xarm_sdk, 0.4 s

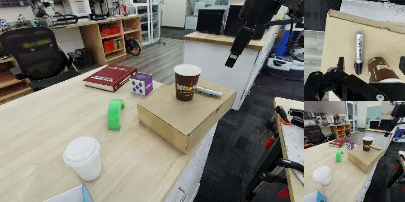R 392 92 218, 19 2 -98, 7 100 4, 88. Camera 390 595 388, 41 -71 -57, -88 -48 -3
arm.set_servo_cartesian([392.1, 92.3, 217.8, 177.8, 10.9, 175.6])
arm.set_gripper_position(850)

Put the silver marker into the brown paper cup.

arm.set_servo_cartesian([402.7, 83.5, 218.0, 179.3, 14.3, 176.9])
